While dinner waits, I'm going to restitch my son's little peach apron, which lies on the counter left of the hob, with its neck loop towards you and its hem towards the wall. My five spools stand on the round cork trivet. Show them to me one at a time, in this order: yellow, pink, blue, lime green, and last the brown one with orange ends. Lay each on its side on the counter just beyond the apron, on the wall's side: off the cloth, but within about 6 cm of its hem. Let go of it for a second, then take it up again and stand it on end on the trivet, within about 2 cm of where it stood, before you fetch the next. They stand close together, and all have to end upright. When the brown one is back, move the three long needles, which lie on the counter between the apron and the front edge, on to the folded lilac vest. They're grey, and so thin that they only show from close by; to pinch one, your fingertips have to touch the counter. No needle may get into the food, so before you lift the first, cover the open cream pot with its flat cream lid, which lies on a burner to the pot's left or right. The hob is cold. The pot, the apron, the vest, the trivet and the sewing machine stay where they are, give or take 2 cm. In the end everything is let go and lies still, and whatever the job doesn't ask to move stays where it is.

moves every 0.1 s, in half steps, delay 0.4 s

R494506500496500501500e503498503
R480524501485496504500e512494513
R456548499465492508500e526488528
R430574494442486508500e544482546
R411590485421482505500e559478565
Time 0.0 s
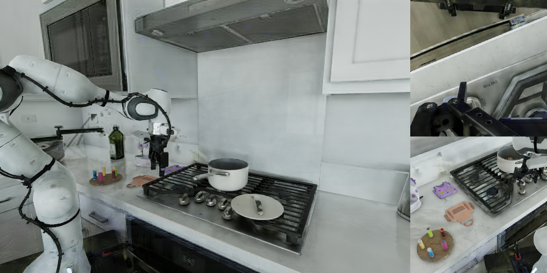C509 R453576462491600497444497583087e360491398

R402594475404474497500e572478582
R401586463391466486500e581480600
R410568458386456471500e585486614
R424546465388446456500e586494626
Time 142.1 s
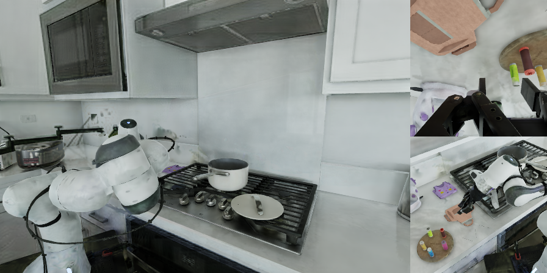C509 R398584533471573562407494464046e454547382

R575476478494500502500
R578476473494500500500
R578476468492500502500
R585474462490500503500e481496468
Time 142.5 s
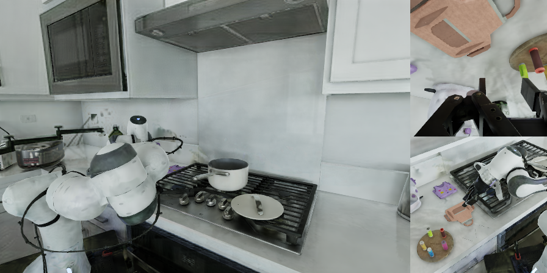C509 R408581531470574560407491465046e453551377

R572474466492500502500e481492470
R575474463492500502500
R576476459492500500500
R585476454490500501500
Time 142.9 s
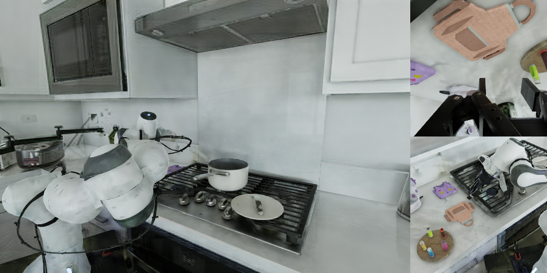C509 R420579529470576558406489466046e451551374

R569478458492500502500
R571476456492500502500e479482477
R572476451490500503500e480480479
R580474445488500503500
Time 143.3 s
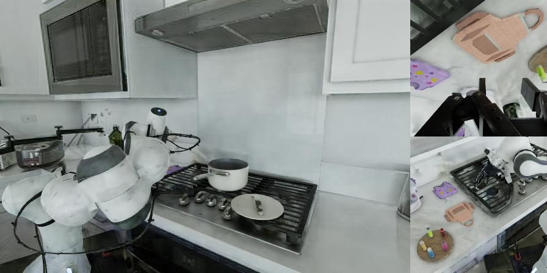C509 R432576525470578555406487468046e450550371

R570478452490500501500
R571478450488500501500
R571478448486500502500
R579478441484500502500
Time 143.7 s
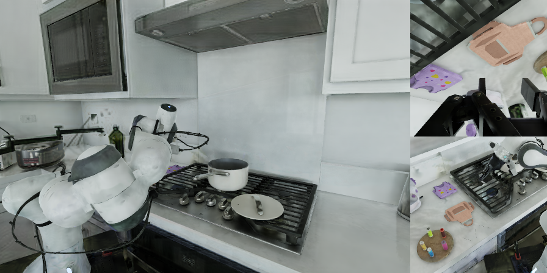C509 R442573520469579553406484470046e448550369

R567480449488500501500
R570478446486502502500
R574478443484502500500
R580476435482502501500
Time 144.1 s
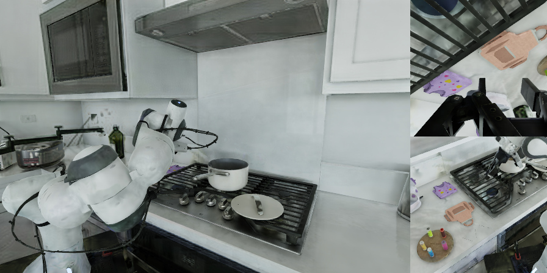C509 R453570515468580550406481472046e447550368

R568478444484500500500
R569478442484500500500
R571478439482502501500
R577474433480502501500
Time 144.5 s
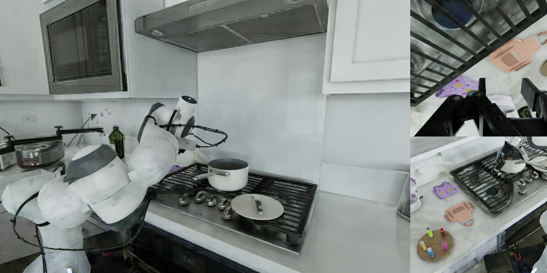C509 R463567509468582547406478474046e447549368

R565476443482500501500
R568474444483500498500
R570476444481502497500
R576474438481502497500
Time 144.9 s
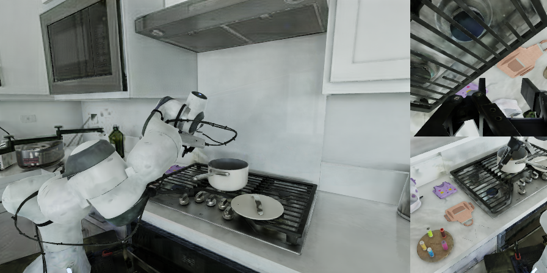C509 R473565502467584543406475478046e447546369

R566478445482502496500
R572480443482502495500
R575484440479502493500e495454528
R584486436479502491500e496452532
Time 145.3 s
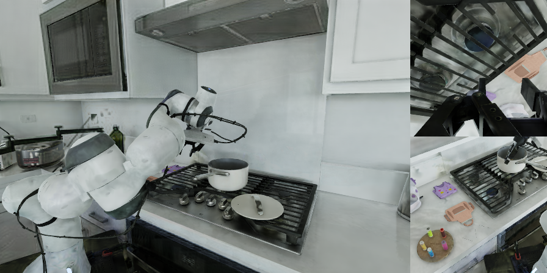C509 R483562495469587539405474481046e446542371

R576490444481502491500
R582492444480504489500
R588494441478504487500
R597494436475504484500
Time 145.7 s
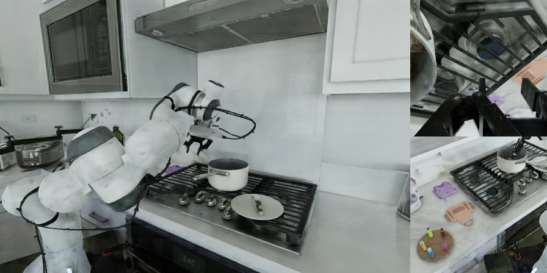C509 R492559489471589535404475484046e446538373

R582494442476504488500
R584496444476504488500
R590498442474506486500
R599500438473506485500
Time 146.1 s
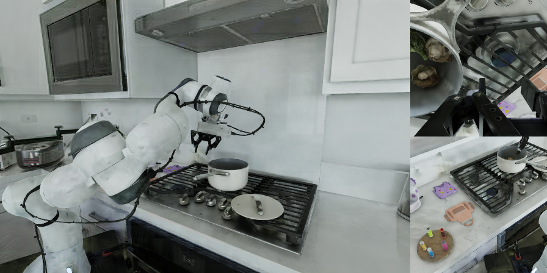C509 R503558483476592531403479488046e447535377

R584500444476504488500
R585504446476506488500
R590508449474506486500
R596514449474506486500
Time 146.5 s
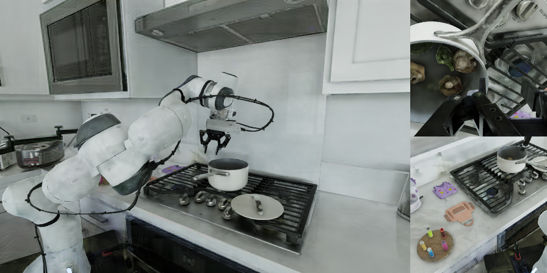C509 R514558479483595524402484492046e447531382

R582512453474506488500
R574514459476506490500
R563514464477506492500
R557516466479504493500
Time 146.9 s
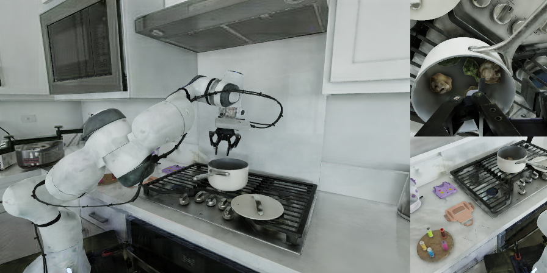C509 R526559475490598517401490496046e449529389

R549516466482504495500
R541516468482504496500
R533514468484502496500
R528514467485502498500
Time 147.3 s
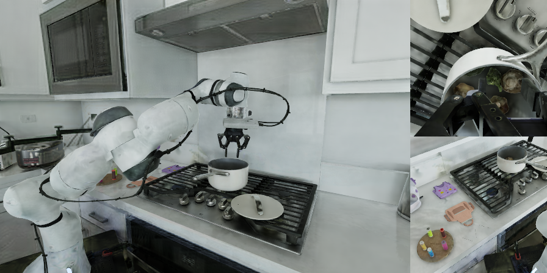C509 R536561474496599510400496500046e450528395

R525512468485502498500
R525514468487502497500
R523514469487502497500
R519514470487502499500
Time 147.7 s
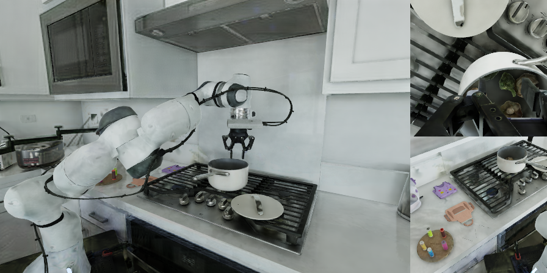C509 R541562473499600507400499502046e451528400

R515512471490500501500
R511510472490500501500
R509510473490500501500
R507510471490500501500
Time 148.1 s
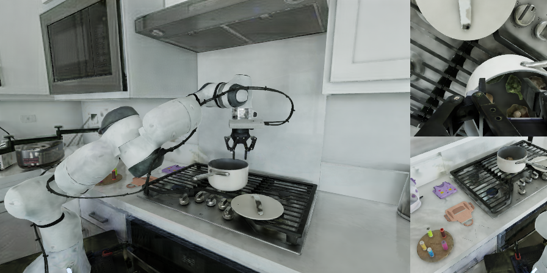C509 R543563473500600504400500503046e452528402

R505510472490500503500
R504508476492500502500
R502504485
R500502494
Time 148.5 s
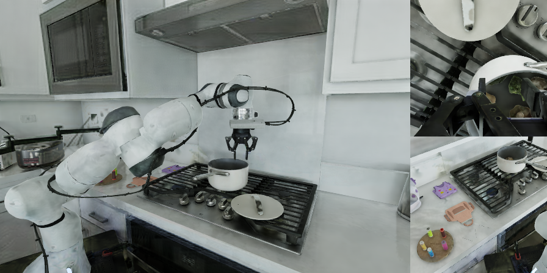C509 R544563472501600503400501503046e452528403

hold
hold
hold
hold
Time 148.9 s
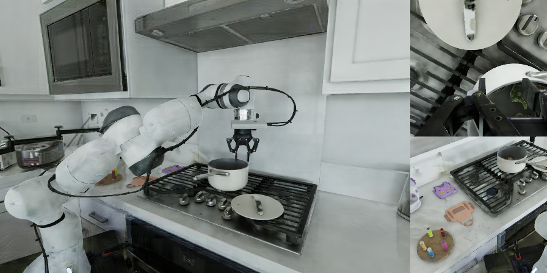C509 R545564469500600500400500503046e452527404

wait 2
R509510473502500499512
R519520447502500499512
R520522443502500499509
R523532434
R523542434
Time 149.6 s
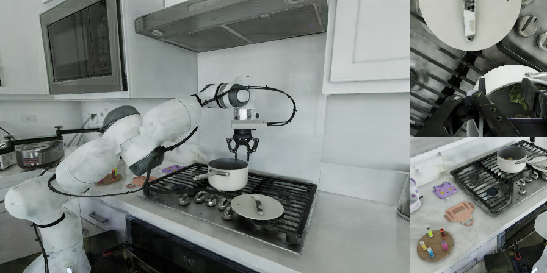C509 R545564469500600499400500503048e452527403

R518540454
R521554455506500498500
R523562456506500498500
R520556468506500498500
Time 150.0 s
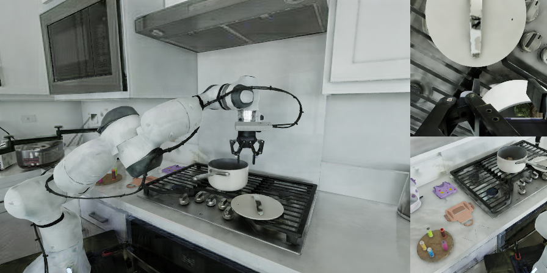C509 R548566458500600498400500504058e451528399

R520566468508500498500
R521574469507500496500
R517564479507498496500
R512570484507498496500
